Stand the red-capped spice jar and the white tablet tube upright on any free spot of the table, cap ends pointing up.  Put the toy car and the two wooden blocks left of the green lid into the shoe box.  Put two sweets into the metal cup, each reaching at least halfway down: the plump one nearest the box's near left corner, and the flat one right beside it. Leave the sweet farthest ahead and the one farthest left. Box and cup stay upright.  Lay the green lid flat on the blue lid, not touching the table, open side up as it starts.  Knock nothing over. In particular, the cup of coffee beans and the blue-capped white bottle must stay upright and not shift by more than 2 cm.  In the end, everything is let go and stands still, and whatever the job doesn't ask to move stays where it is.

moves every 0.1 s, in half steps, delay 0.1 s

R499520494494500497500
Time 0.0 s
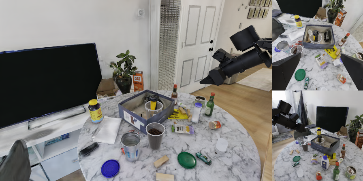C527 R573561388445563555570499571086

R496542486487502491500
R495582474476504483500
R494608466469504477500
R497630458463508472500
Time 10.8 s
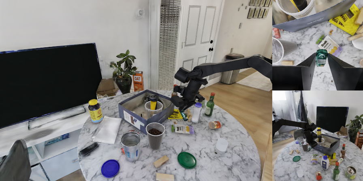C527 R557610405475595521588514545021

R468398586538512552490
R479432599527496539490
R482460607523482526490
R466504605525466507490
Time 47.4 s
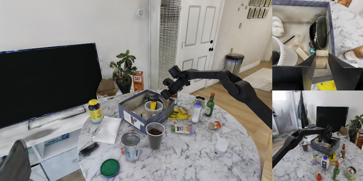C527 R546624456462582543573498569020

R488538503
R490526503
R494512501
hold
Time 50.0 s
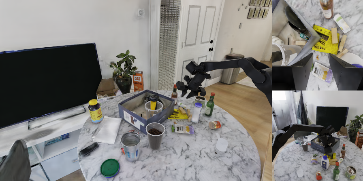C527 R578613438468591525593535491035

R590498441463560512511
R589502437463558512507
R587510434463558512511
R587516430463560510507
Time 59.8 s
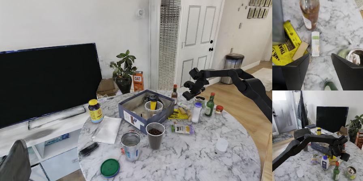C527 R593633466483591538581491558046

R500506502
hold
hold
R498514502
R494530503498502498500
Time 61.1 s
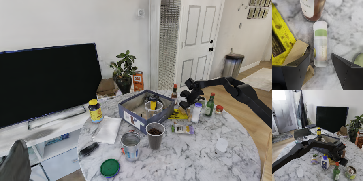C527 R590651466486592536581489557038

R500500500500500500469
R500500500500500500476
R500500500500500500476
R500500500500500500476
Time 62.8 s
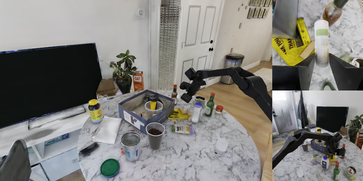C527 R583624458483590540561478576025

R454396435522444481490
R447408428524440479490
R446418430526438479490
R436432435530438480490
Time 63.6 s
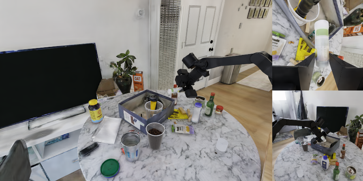C527 R558595433465578552478440577025

R413476448534446482490
R408482438534446482490
R408484432534446482490
R406488416534446482490
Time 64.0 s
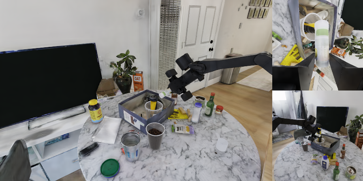C527 R542591422455572553449430550025

R407490406534446484490
R417498395534450484490
R425504388532452484490
R434512385532454484490
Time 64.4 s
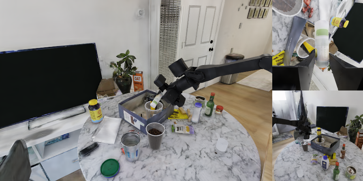C527 R523591400442564550428431506025

R440516382532454484490
R444526382534454484490
R446532383537454486490
R447544387541456487490
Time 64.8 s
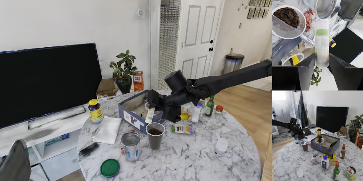C527 R511595375433559544426442466025

R445554392545456487490
R446564401547458489490
R450570413547462491490
R457578422549466492490
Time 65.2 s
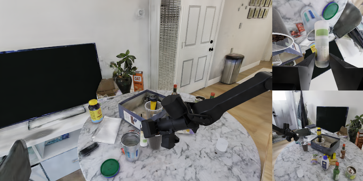C527 R501608355424551541438464430025

R462584428550468494490
R471592437546472495490
R478596444542476497490
R488580463530484499490
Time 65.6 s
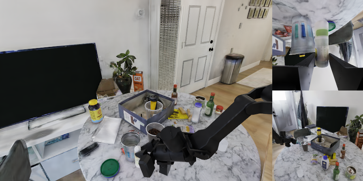C527 R495624343418542539452489413025

R496562478520490500490
R499542492508496499490
R502530496
R500514500
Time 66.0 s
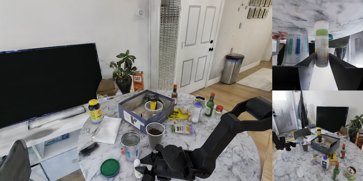C527 R494636339416538539458500409025

hold
hold
hold
R500500498502500500525
R500500500502500500525
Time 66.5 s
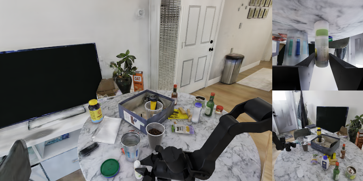C527 R494637339416538539458500409025

R498498500500500500524
hold
hold
hold
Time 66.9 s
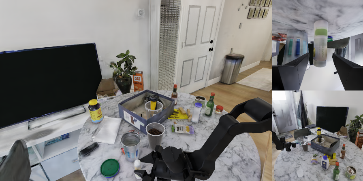C527 R494637339416538539458500409051

hold
R506484499
R510468499496500500500
R512454499484506504500
R508448497473510507500
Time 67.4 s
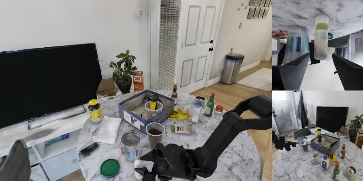C527 R495631339416539539457496410050

R502456500459516509500
R494466503451520510500
R491476505445524510500
R489480505443528511500
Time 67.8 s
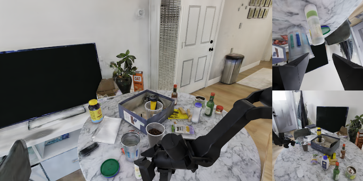C527 R495624339418545537448470420050

R491484505441530509500
R493484507443532509500
R499488508442536507500
R501490506442536505500
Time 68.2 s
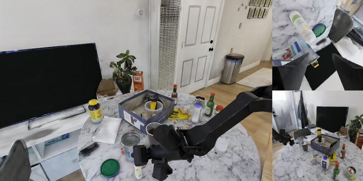C527 R493621341425556534434438457050

R505494506440538505500
R507496505440540505500
R504500502440542505500
R502502500440544505500
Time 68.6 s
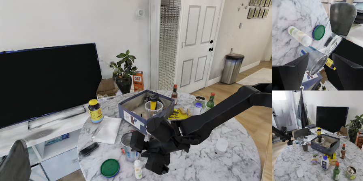C527 R494620342432568529431428505050

R500504496442544505500
R502508496442542503500
R501506494444542500495
R502506496446544500495
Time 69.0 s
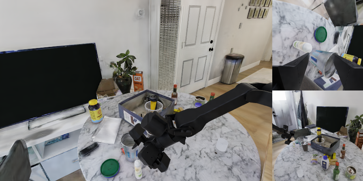C527 R495621342439577520441439553046

R503504494445546498500
R503504492445546496500
R507500493445546494500
R511498493445548492500
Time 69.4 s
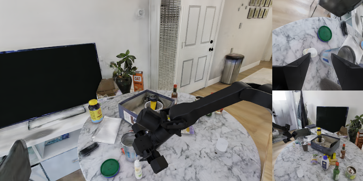C527 R495622341445583511460463583045

R513500492450542490500
R511500493457538491500
R505508493471526493500
R502516496481516494500
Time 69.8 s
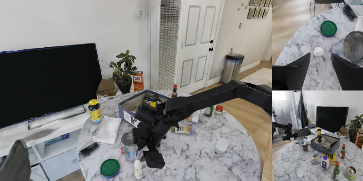C527 R498622340452588498485494599045

R500510498492506497500
hold
hold
hold
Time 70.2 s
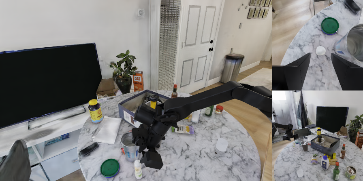C527 R498624339453588495490500599045

hold
R494512501500502500500
R488526503500504500500
R486538502
R488542501500504500500
R490532499
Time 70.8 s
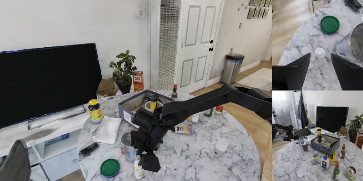C527 R496629340453588496491500600045

R494526499
R498514498500500500460
R500506500500500500460
R502502500500500500470
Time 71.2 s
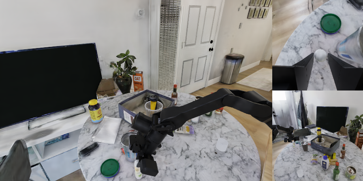C527 R495633340453588496492500600024

R500502500500500500477
R500502502500500498477
R500502502500500498477
hold
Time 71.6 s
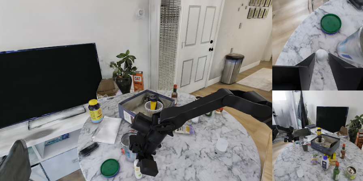C527 R495633340453588496492500600024

hold
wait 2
R502480502
R504458504500502500490
R519432522500516502490
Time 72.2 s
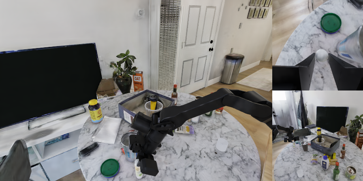C527 R495631340454589496492501600024

R531418543498530504490
R547404559498538504490
R556396564498536504490
R550402571501538508490
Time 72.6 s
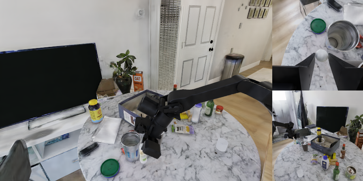C527 R503612350452587506515502599024

R545412579505540511490
R526440566505530511490
R509460547505520509490
R501482522503508506490
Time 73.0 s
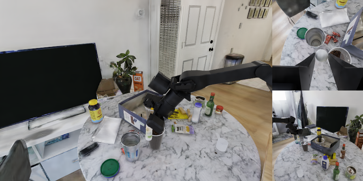C527 R509599363449584519536500593024

R499490506
R500496500
R500498500
R498496500
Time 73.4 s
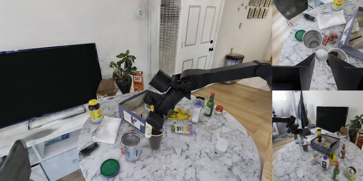C527 R509598364448583521537500593024

R498496500
hold
hold
hold
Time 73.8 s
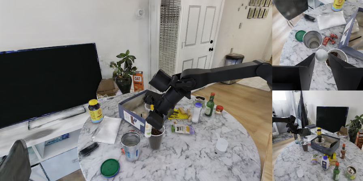C527 R509598364448583521537500593024

R492504517504494502490
R482506536506488503490
R467508560511482505490
R456508573513478507490
R448524570511474509490
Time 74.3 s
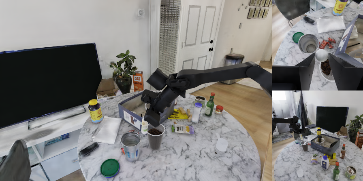C527 R504599373444581520528496596024

R443534561511472511490
R435558550508470513490
R430574542504468516490
R437592544502470516490
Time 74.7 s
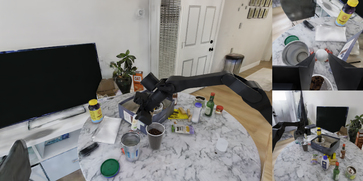C527 R492609384435575512509492599024

R443598549502474514490
R462584537501482510490
R479568525501490506490
R490544515
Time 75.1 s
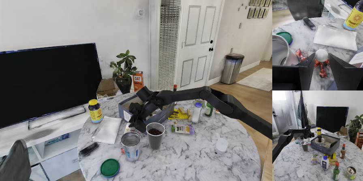C527 R483627392428569502495492600024

R493530509
R496512502
hold
hold
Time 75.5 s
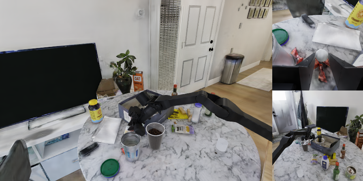C527 R482633393427568501494492599024

hold
R505498493500500496490
R513498486499502490490
R518500480500506484490
R515500476502508480490
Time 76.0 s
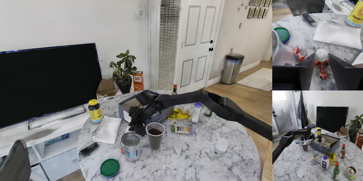C527 R484633392430571501494492600024

R516500482498516482490
R519498488494522485490
R511502493495516491490
R504502500500506496490
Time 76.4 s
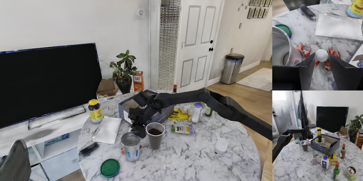C527 R487632388439579507504494600024

R500498500
hold
hold
hold
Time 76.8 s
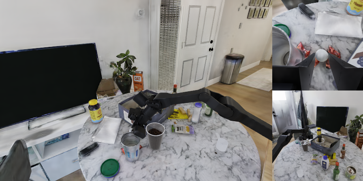C527 R487633388440580508505494600024

hold
R506500497496510496490
R513502490493520491490
R519502488496520486490
R522502483500514484490
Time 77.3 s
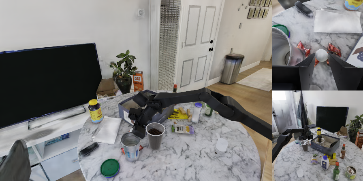C527 R489633387444582511513496599024

R523502487498514484490
R525502491496518486490
R516500496497512492490
R506502499
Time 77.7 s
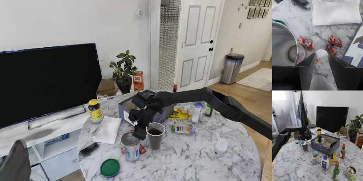C527 R493633385454587515523495597024

hold
hold
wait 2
R502492498
R504482496
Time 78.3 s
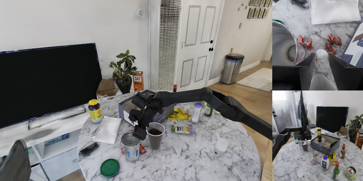C527 R494633385455588515524495597024

R507462489504494500490
R508448485508488501490
R512440481518476500490
R514440478524470499490
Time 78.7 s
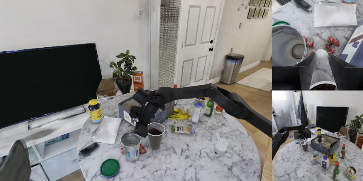C527 R495625383453587516517492598024

R514448482528468499490
R512456483528468499490
R512464484532468498490
R514468484534468496490
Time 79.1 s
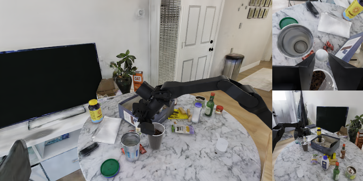C527 R497615379449584521495473596024

R517474488538470496490
R519482488540472493490
R517488490540474493490
R515494490537476492490
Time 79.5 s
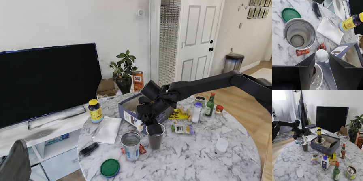C527 R500610376446579531474450583024

R511496489535474490490
R506496485533474490490
R504498481535470488490
R504500479535468488490
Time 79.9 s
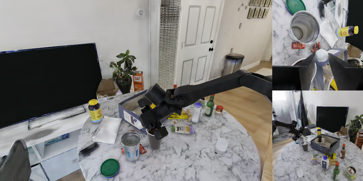C527 R502609373445574539457435562024

R503506477537466486490
R505512477539464486490
R512528479539462486490
R516540478535464486490
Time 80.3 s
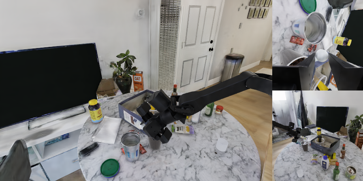C527 R503611368440568543437427526024

R516548482525474489490
R512552484519482490490
R509554487513490492490
R507556487511492493490
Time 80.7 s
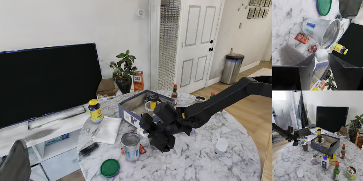C527 R505620365438565543430429507024

R503560492513490492490
R502566496515488494490
R493564507516486496490
R486558516514486496490
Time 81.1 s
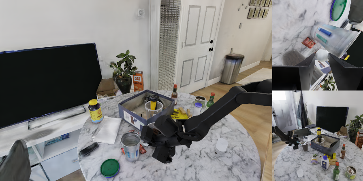C527 R506634364437564544427432493024

R480546520510490499490
R480536518506494499490
R485526514
R489520511
